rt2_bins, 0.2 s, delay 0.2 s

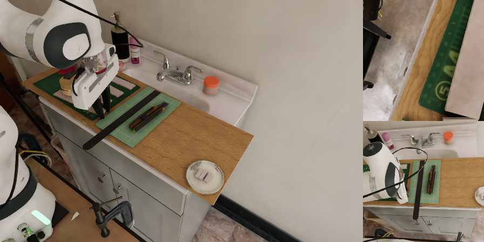R 316 41 33, 0 -1 -100, 95 32 0, 28. Camera -36 -420 533, 63 34 -70, 53 -85 7

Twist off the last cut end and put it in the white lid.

0 129 126 130 128 128 151 201
